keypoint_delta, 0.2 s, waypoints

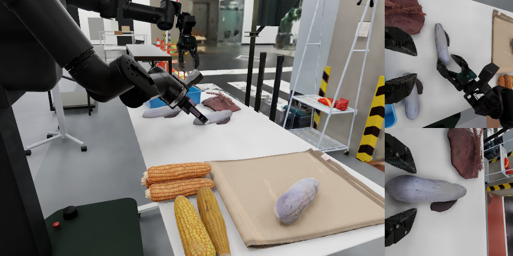R 53 414 1046, 58 69 44, 49 14 -86, 72. L -12 229 1195, 10 83 -55, -97 -3 -22, 37. Camera 426, 0 40 92, 100 0 0

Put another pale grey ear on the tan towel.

R500501503520506465481495534 L500500500504500501496500499
